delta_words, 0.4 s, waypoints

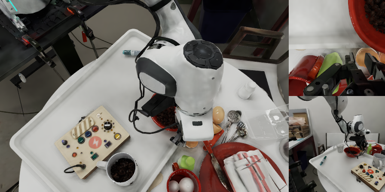R 123 602 157, 6 98 -19, 70 9 71, 22. Camera 659, -1 89 46, 100 1 0

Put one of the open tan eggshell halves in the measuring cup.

R right 9 down 19 near 9 tipnear 1 tipright 1 close 1
